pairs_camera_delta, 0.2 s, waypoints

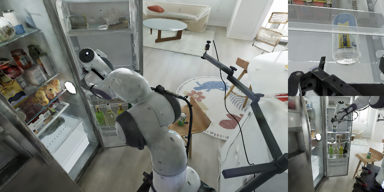R -306 -156 1020, -15 7 99, -98 15 -16, 88. Camera 1778, 0 -75 -67

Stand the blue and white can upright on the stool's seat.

position x=-8 y=-2 z=+59 rotation rx=+0.0 ry=-1.1 rz=-1.1
